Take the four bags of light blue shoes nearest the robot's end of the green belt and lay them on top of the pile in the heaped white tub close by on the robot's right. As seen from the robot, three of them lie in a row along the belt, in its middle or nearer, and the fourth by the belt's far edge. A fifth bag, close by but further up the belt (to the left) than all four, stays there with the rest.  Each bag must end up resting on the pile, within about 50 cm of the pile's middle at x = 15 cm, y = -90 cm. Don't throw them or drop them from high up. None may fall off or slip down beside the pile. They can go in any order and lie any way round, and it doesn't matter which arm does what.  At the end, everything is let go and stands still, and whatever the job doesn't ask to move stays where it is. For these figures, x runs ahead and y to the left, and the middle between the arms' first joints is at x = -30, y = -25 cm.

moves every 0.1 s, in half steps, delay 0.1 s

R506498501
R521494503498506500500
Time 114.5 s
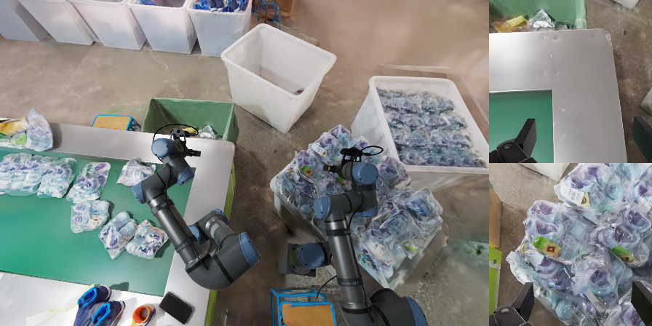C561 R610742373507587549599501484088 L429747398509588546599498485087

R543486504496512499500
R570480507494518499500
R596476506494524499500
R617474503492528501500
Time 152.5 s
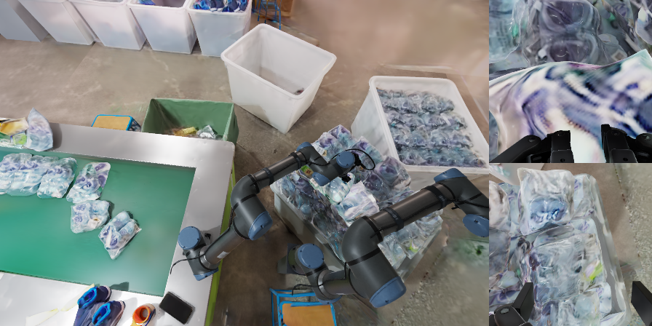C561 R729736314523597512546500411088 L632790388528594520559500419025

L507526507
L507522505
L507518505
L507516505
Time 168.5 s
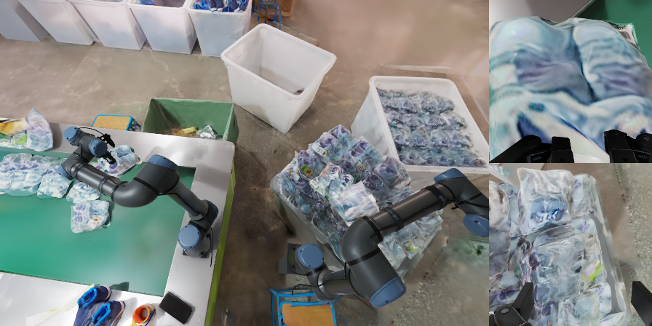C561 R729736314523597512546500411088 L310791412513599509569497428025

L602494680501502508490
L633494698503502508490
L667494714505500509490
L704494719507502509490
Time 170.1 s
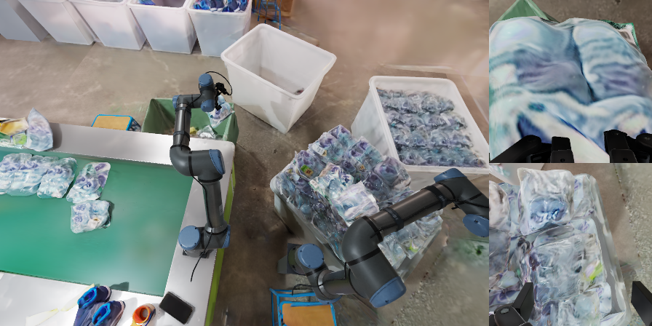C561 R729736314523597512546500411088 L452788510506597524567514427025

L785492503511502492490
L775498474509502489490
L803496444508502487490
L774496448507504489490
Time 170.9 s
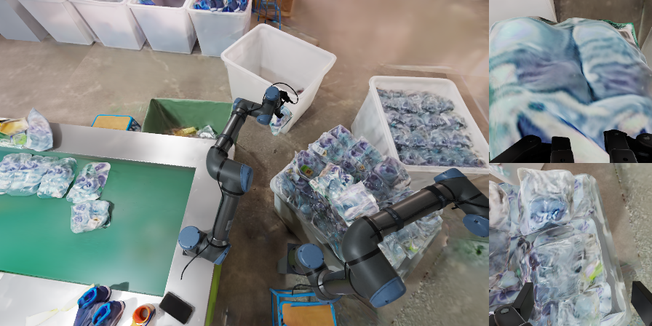C561 R729736314523597512546500411088 L556786493521592533567512427025

L720496376502504486490
L695496386502504488490
L665496387501504490490
L660496380500502488490
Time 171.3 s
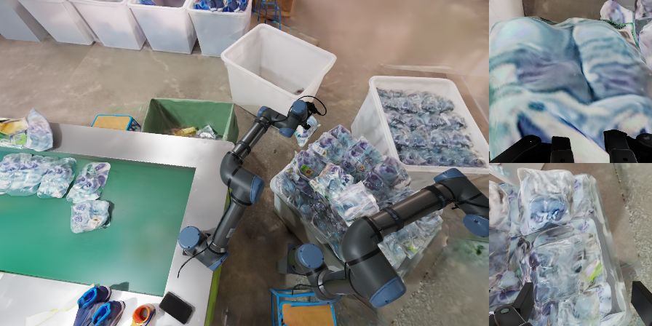C561 R729736314523597512546500411088 L591786473529590534566507425025

L699496341500504484490
L652498367498502486490
L608498399499502490490
L565498439
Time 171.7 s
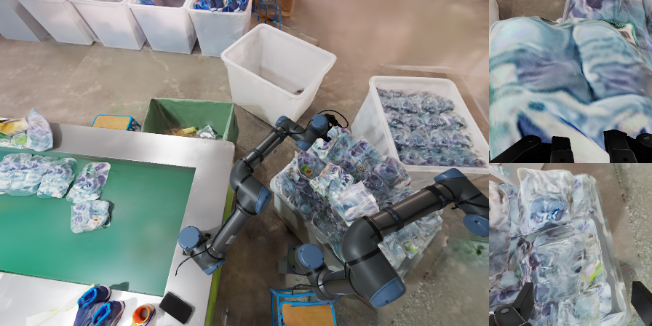C561 R729736314523597512546500411088 L620785449536587533565501424025

L529498472
L509498493
hold
hold
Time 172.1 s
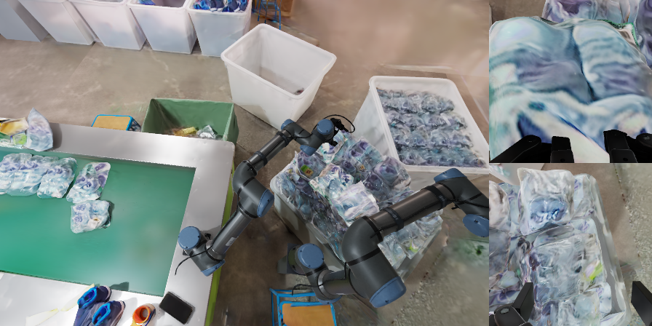C561 R729736314523597512546500411088 L626785444538587532565500424025

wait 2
L504510503
L509522509
L509520509
L509520509
L509520509
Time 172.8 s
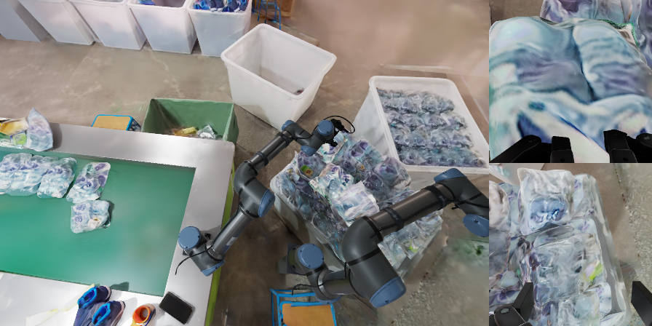C561 R729736314523597512546500411088 L627788445538587532565500424025

L509520507
L509514507
L511512509
L509512507
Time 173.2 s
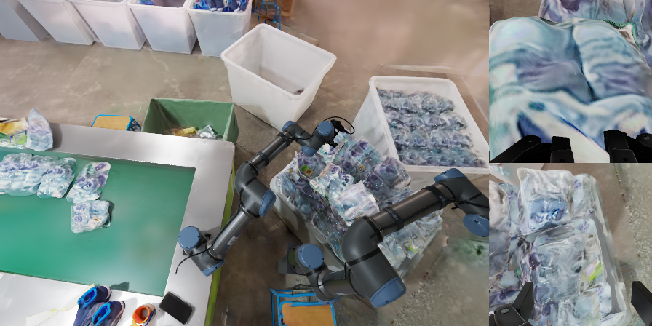C561 R729736314523597512546500411088 L628791446538587532565500424025

L504512503
L500508500500500500530
L500502500500500500530
L500502500500500500530
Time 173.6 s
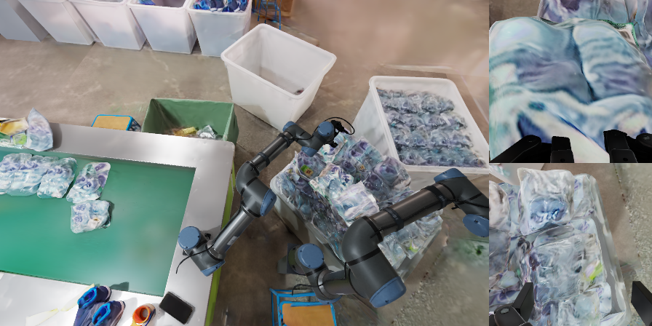C561 R729736314523597512546500411088 L629793447538587533565500424030

L500502500500500500520
L497490496500500500507
L493480493
L489468489
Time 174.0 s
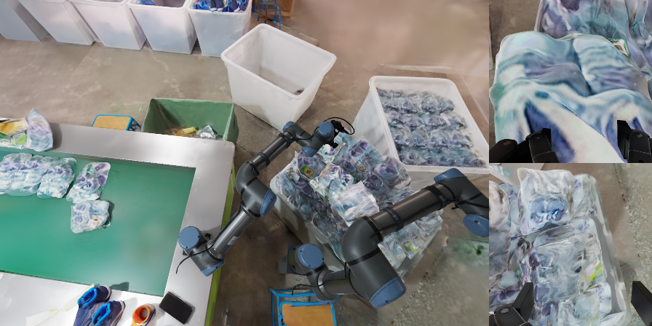C561 R729736314523597512546500411088 L629793447538587532565500424055

L491470493
L491470493
L491470493
L489462491
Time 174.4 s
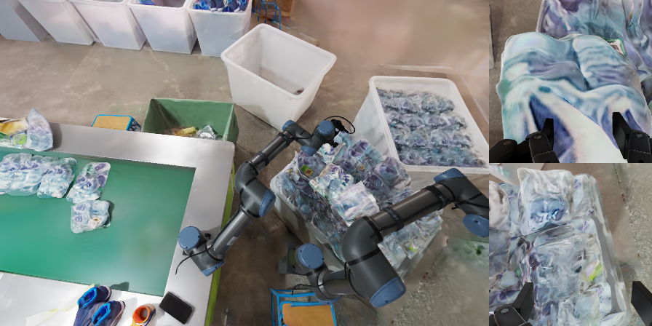C561 R729736314523597512546500411088 L628789445538587532565500424055

L491470493
L491470493
L489470493
L487464492
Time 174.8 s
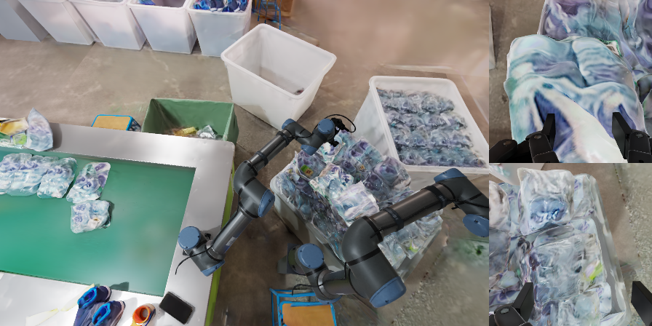C561 R729736314523597512546500411088 L626784444538587532565500424055

L491472493
L494482497
L498490500
L498492500
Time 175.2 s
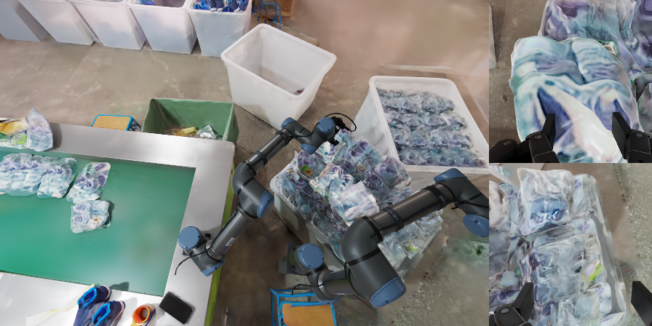C561 R729736314523597512546500411088 L625781443537587532565500424055

L498492500
L498496500
L498492502
L498494502
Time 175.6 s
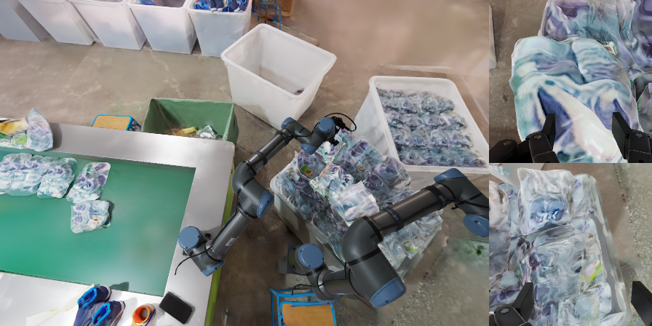C561 R729736314523597512546500411088 L625781443538587532565500424055

L498496502
hold
hold
hold
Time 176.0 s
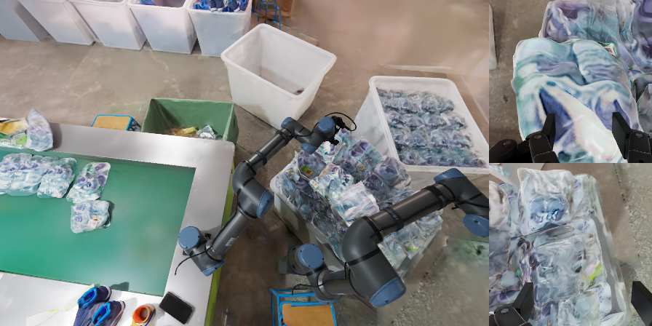C561 R729736314523597512546500411088 L625780443538587532565500424055

L495500507
L479502527500500502500
L454504561501500506500
L424506595501500510500
L395514625502502514500
L366520649502502516500
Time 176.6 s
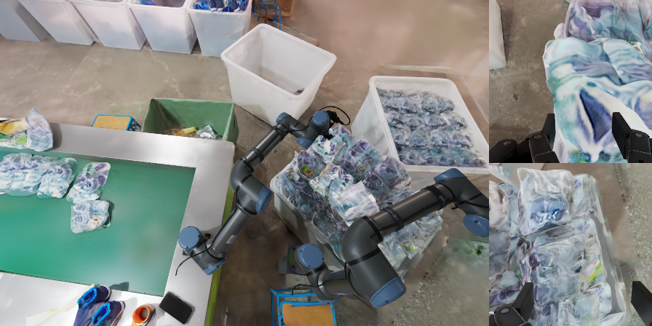C561 R729736314523597512546500411088 L615780455535588533565503424055

L336520667502502518500
L304522679500502518500
L272524683499504520500
L240526684497504521500
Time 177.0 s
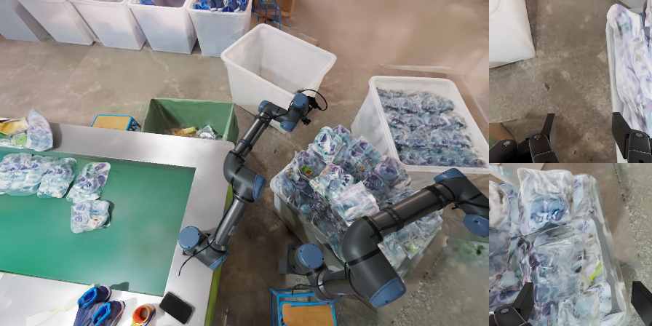C561 R729736314523597512546500411088 L584782485525591534563511423055

L325520614496502515500
L307520608496502515500
L261524612494504517500
L285522599494504513500
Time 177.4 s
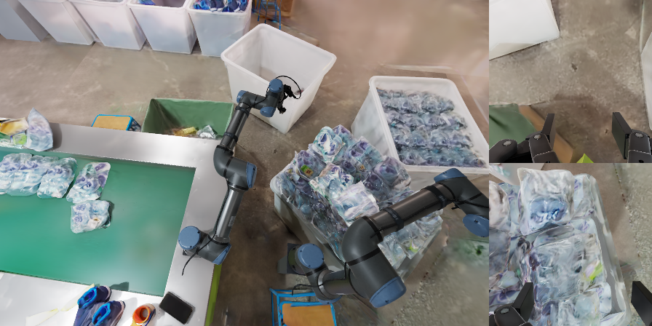C561 R729736314523597512546500411088 L546784509517593532560516422055

L273522582492504513500
L232524576490506513500
L259520568491504511500
L254522547491504509500
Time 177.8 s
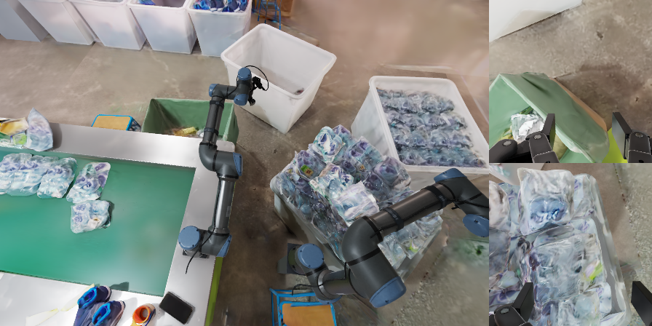C561 R729736314523597512546500411088 L498787526509596527556518419055

L218524531489506510500
L245524526489506510500
L246514503491506507500
L217524481487506506500
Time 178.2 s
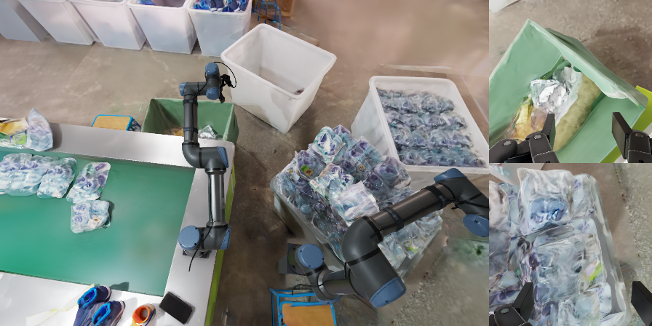C561 R729736314523597512546500411088 L454789531504598521552516416055

L247522481488504504500
L259512459490506501500
L237518434488508502500
L264516438490506501500
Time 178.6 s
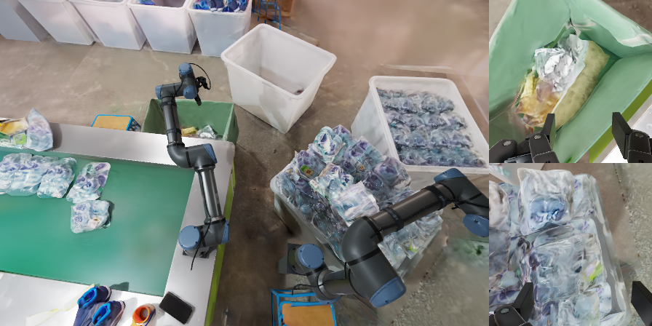C561 R729736314523597512546500411088 L408793526503599514549511413055

L282510424492506499500
L269514399492506497500
L294512410492506497500
L315512399492504497500
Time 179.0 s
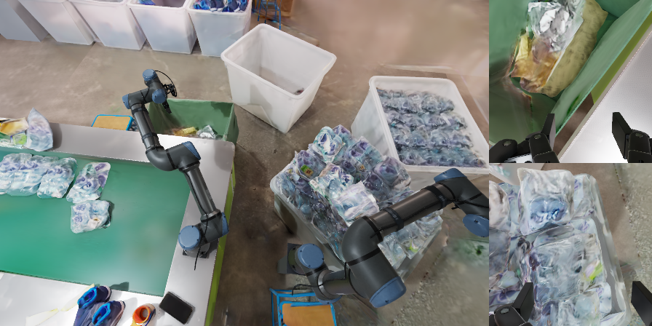C561 R729736314523597512546500411088 L363796510504600508545505411055

L311512380493506495500
L332520391493504495500
L355508392496504497500
L355510378495504495500
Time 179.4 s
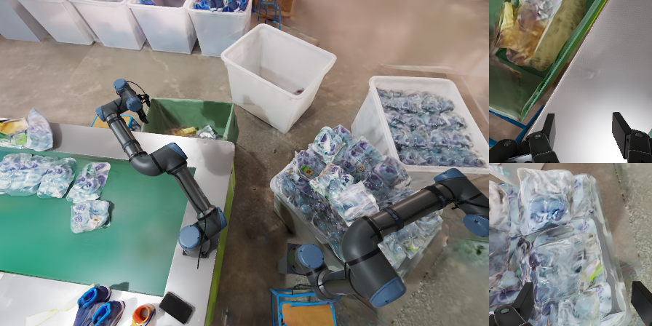C561 R729736314523597512546500411088 L332798492507600504543501410055

L314520329493506491500
L344514341497506492500
L374510357497506492500
L401508376499504494500
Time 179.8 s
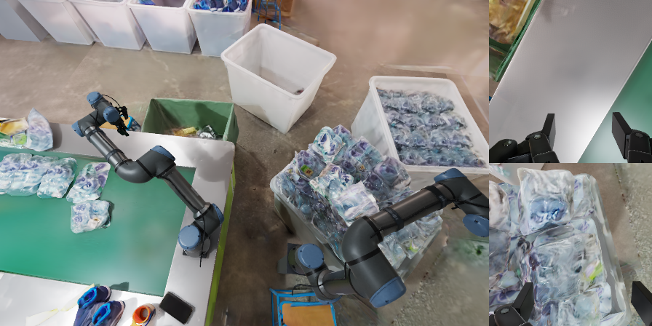C561 R729736314523597512546500411088 L303800465511599501540496408055

L424506399499504494500
L448506424
L468504456
L487502479
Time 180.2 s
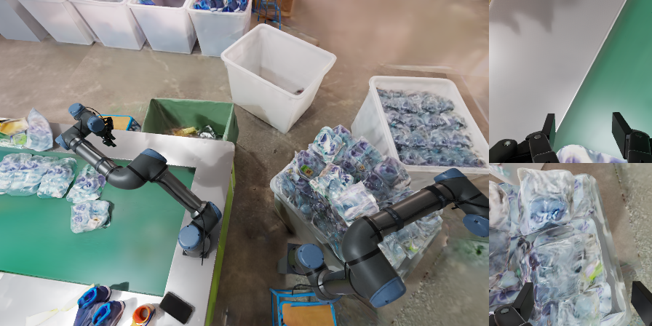C561 R729736314523597512546500411088 L290801447514599500537494407055

L495500495
hold
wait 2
L488506485500500498500
L459520447499502496500
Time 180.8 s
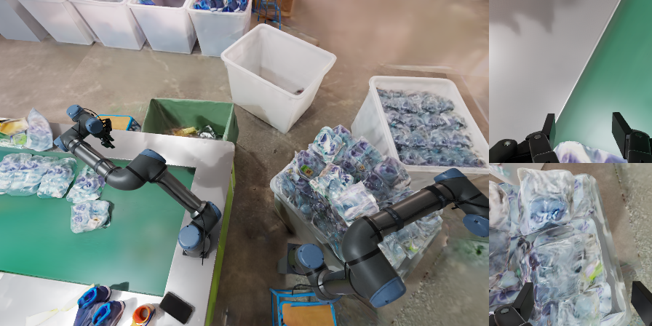C561 R729736314523597512546500411088 L289802445514599500537494407055

L419540388501504492500
L385562330500506488500
L368574281504506485500
L372582249506506485500
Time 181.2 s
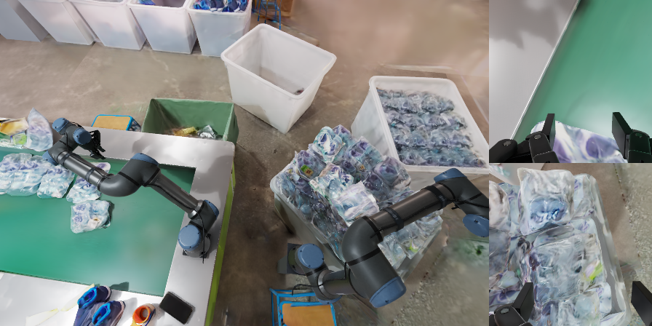C561 R729736314523597512546500411088 L274808424519598500535493406055

L389590228508506485500
L411582225510506487500
L435572238513506488500
L460562271513506488500
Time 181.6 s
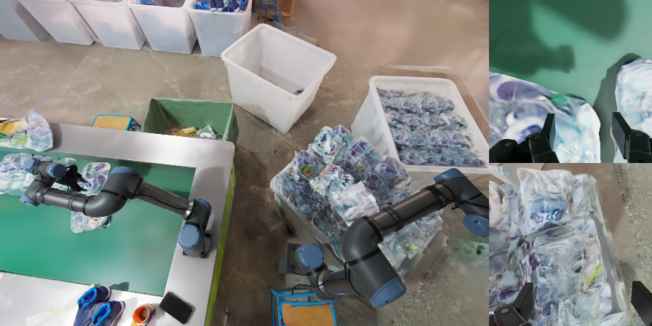C561 R729736314523597512546500411088 L254824375528596504531495405055

L479548323511504492500
L491530388507502495500
L500520452
L499502490
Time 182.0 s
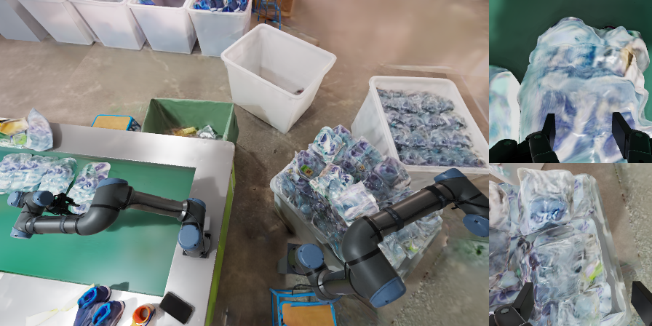C561 R729736314523597512546500411088 L250831345533594510528500404055

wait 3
L504512501
L510524501
L510522499
L508520499
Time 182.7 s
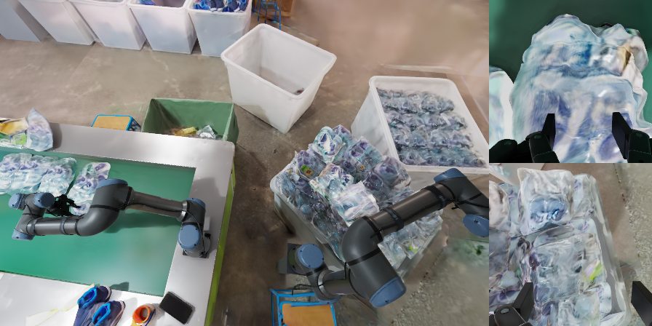C561 R729736314523597512546500411088 L251834345533594510528500404055

L508522499
L508520499
L508518501
L506520501
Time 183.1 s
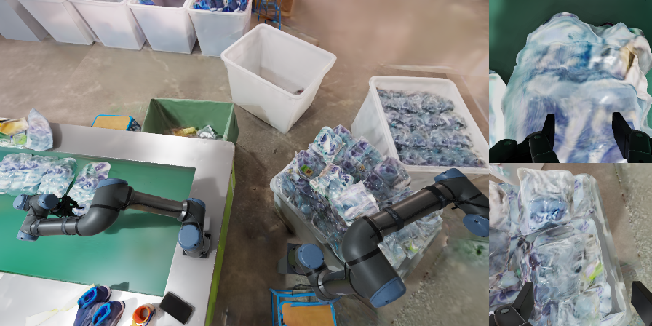C561 R729736314523597512546500411088 L253838345533594510528500404055

L510528503
L510528503
L511528505
L509524505
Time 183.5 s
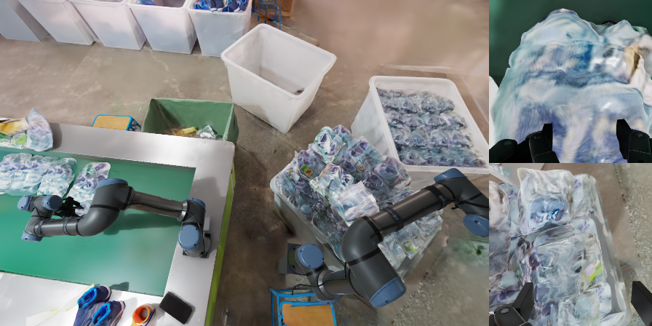C561 R729736314523597512546500411088 L254843345533594510528500404055

L509522505
L508520503
L506514503500500500460
L504510503500500500460
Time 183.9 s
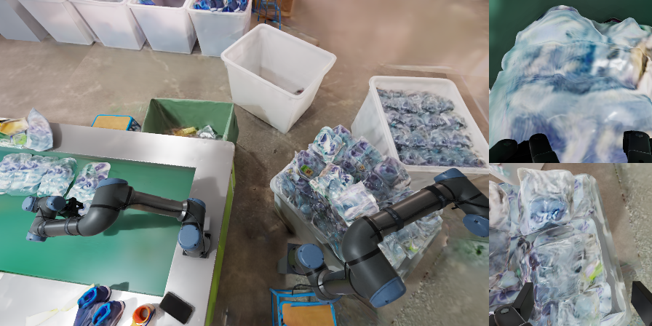C561 R729736314523597512546500411088 L256847345533594510528500404054

L502506502500500500460
L500502502500500500464
L500500502500500500475
L500500502500500500475
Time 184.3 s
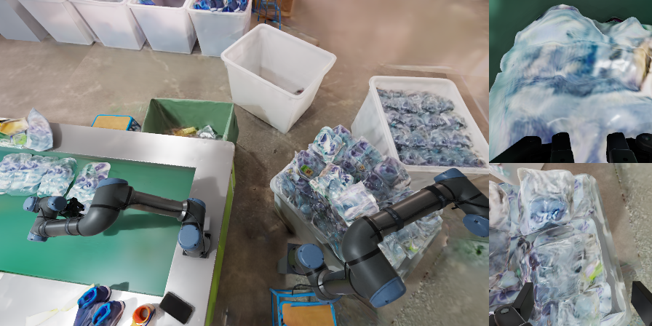C561 R729736314523597512546500411088 L256847345533594510528500404025

L500490500500500500475
L500478500
L500466500
L498462500
L498466500
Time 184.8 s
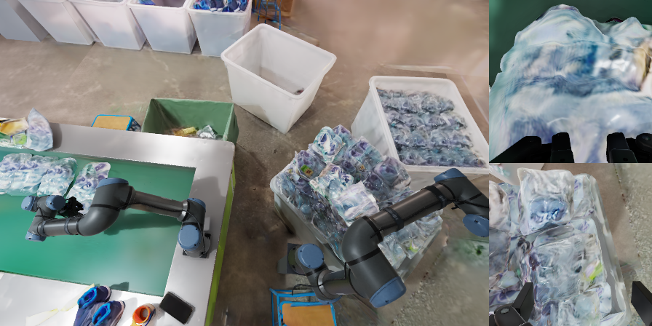C561 R729736314523597512546500411088 L256844345533594510528500404025

L498468500
L500466500
L500464500
L498462500
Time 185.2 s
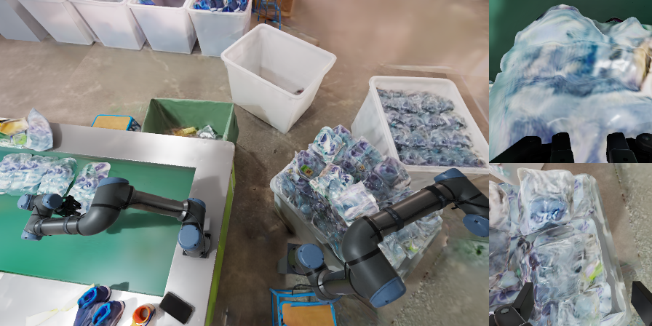C561 R729736314523597512546500411088 L256838345533594510528500404025

L498468500
L498468500
L500466500
L498462500
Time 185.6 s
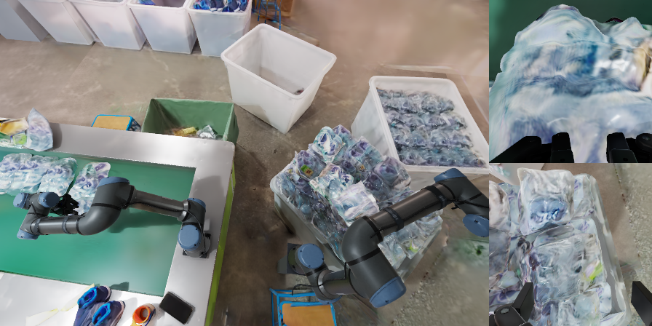C561 R729736314523597512546500411088 L256833345533594510528500404025

L500462500
L500468500
L500480500
L498490500
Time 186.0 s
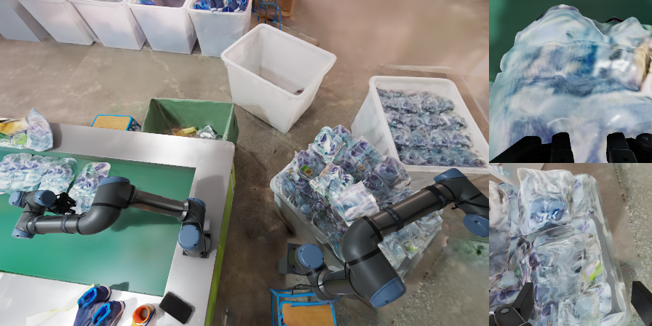C561 R729736314523597512546500411088 L256827345533594510528500404025

hold
hold
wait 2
L503492522498498500490
L515472583494498503490
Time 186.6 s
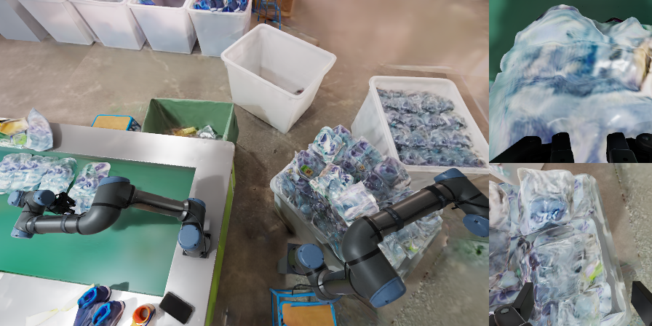C561 R729736314523597512546500411088 L256826346533594510528500404025

L538442666489496506490
L570412741485496510490
L604394785483494512490
L578428691489496508490
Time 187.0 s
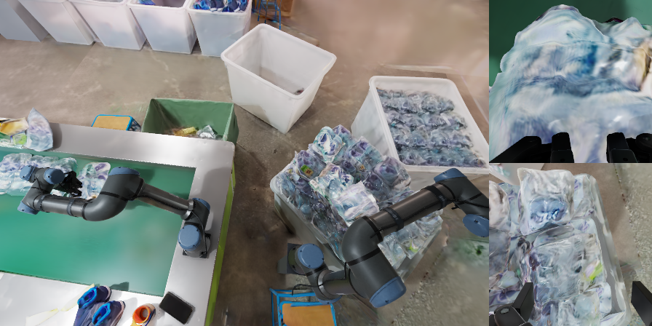C561 R729736314523597512546500411088 L264816377529596504531494405025

L600426691491496509490
L627420697491494511490
L616432674493496509490
L609436641495496509490
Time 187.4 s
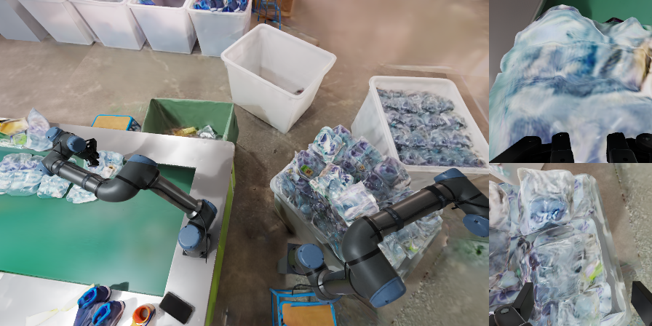C561 R729736314523597512546500411088 L285801415523597499534491407025

L602446616497496506490
L606446619497496508490
L549474550
L511494511
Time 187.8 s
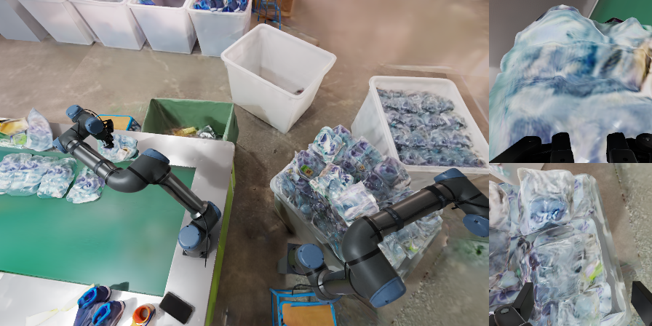C561 R729736314523597512546500411088 L302792436519598497537490408025

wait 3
L505500505
L521500521
L546500546500498502490
L574500573501498504490
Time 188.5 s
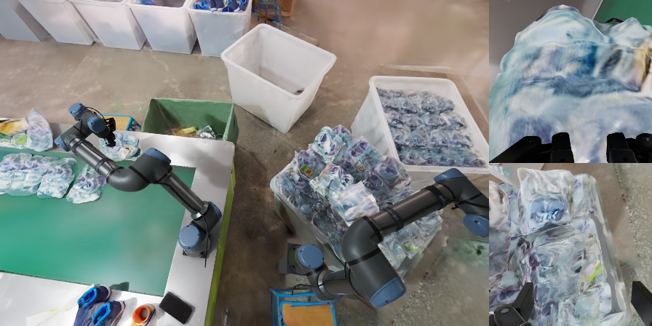C561 R729736314523597512546500411088 L305791439518598497537490408025

L603500593499496506490
L632500612499496508490
L659500622499494508490
L686500629501494510490
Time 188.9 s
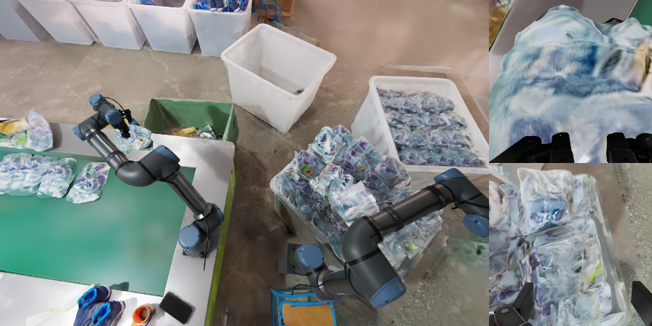C561 R729736314523597512546500411088 L324792456514599497540491409025

L715500629503492510490
L744500625505492509490
L769498616507492507490
L794496602507492507490
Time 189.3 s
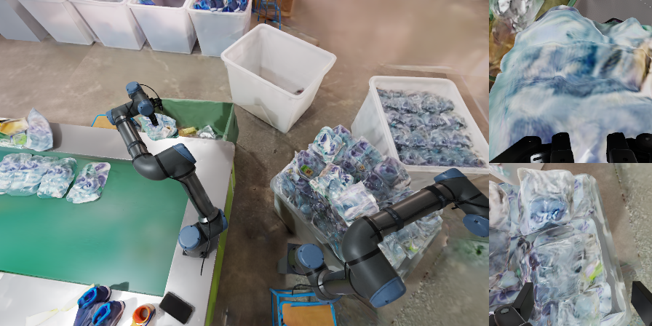C561 R729736314523597512546500411088 L364792479508600500545496411025

L693498559505494505490
L706498545506494503490
L743498535508492503490
L720498529506494501490
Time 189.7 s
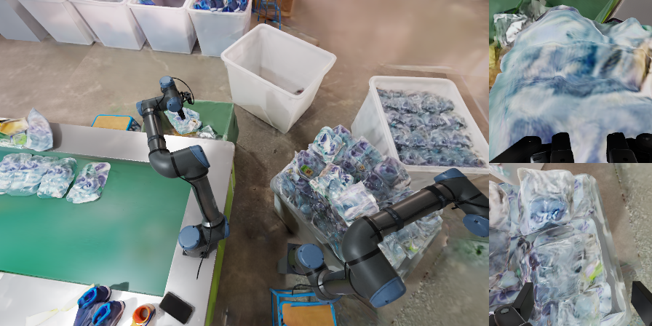C561 R729736314523597512546500411088 L406791491505600504549501413025

L721496511506494501490
L752496495510494499490
L727498492508494499490
L722496473508494497490
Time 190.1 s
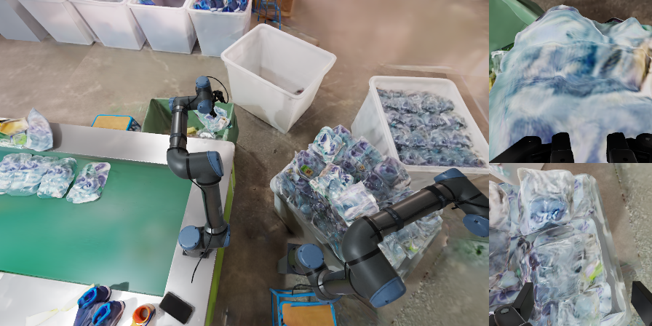C561 R729736314523597512546500411088 L451791493505599509552506415025

L748494451507492495490
L724498452507494495490
L710494438507494495490
L727496416509494493490
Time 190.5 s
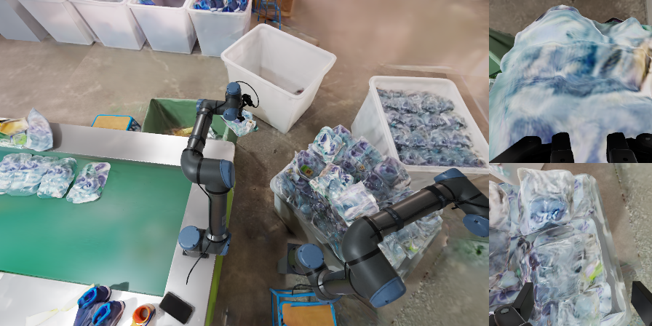C561 R729736314523597512546500411088 L490790486507599514556508417025

L703496421507496493490
L686494409505494491490
L695494390505494489490
L676496398505496491490
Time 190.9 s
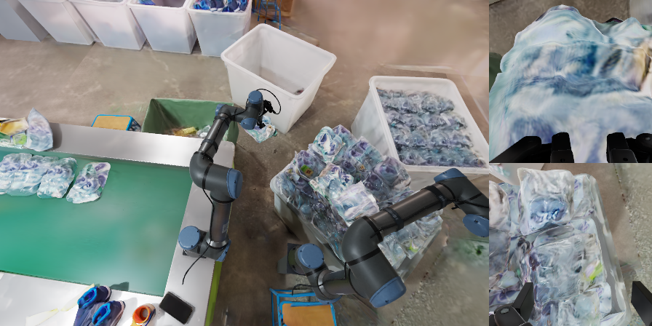C561 R729736314523597512546500411088 L526789471511598518559509420025

L656494395505496489490
L657494378503494490490
L702492332502494486490
L670492338500496486490
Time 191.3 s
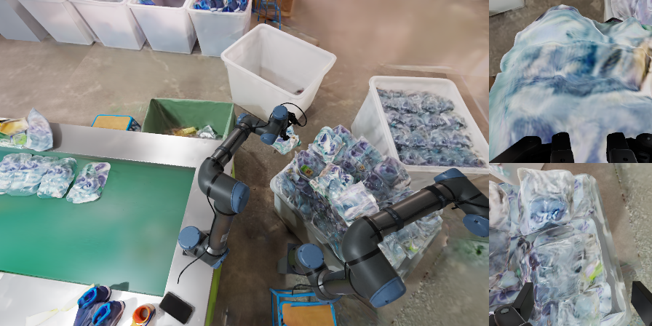C561 R729736314523597512546500411088 L559788448517596521562506422025

L642494352500496488490
L616494368500496488490
L589496391501496492490
L562496419499498492490
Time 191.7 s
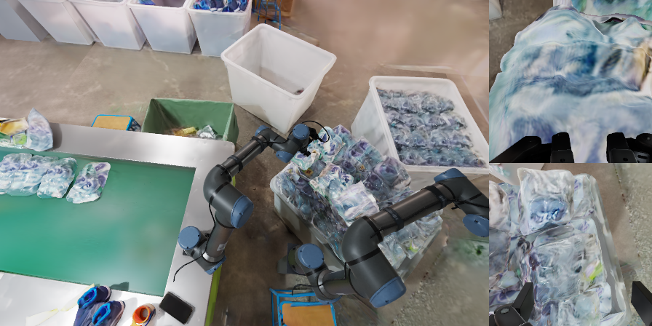C561 R729736314523597512546500411088 L584787422524595522565502424025

L538498451
L517500478
L505500493
hold
